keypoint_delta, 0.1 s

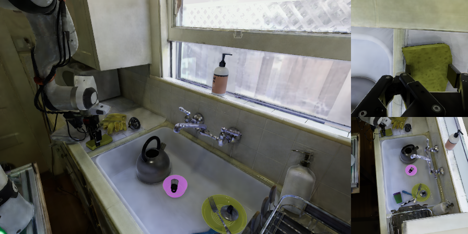R -410 538 727, -4 100 -5, -71 1 70, 59. Camera 559, 1 47 88, 100 -1 0

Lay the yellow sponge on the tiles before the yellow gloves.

R499504501520501482480499525
